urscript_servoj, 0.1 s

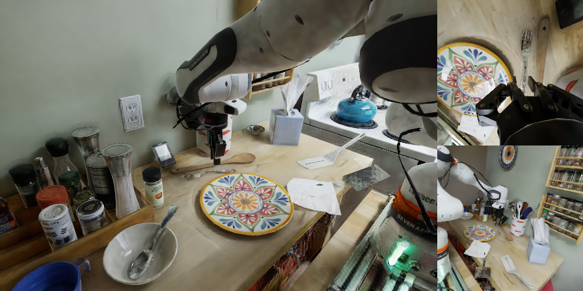R joints -89 -51 100 -125 60 119 93, 513 152 72, -2 0 -100, 89 -45 -2, 34. Camera 24 616 467, 64 -62 -46, -69 -73 3
servoj([-1.5549, -0.8904, 1.7509, -2.1736, 1.0559, 2.0683, 1.6247])
rq_move(158)

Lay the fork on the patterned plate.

servoj([-1.6452, -0.9302, 1.8547, -2.1366, 1.1377, 2.1264, 1.5758])
rq_move(157)
